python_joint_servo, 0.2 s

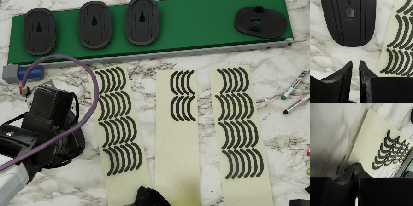R joints 84 109 53 7 16 -64, 128 115 14, 35 60 -72, 49 54 68, 0. L joints -16 64 43 -48 -15 -37, 211 274 81, 39 17 -90, 40 -92 0, 13. Camera 4 0 852, 38 10 -92, 4 -99 -9
right.servo_j([1.460, 1.904, 0.923, 0.122, 0.285, -1.123])
right.gripper.move(0.000)
left.servo_j([-0.278, 1.110, 0.742, -0.844, -0.262, -0.649])
left.gripper.move(0.013)

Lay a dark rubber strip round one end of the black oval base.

right.servo_j([1.461, 1.917, 0.917, 0.101, 0.276, -1.114])
left.servo_j([-0.370, 1.254, 0.910, -1.034, -0.188, -0.666])
left.gripper.move(0.012)
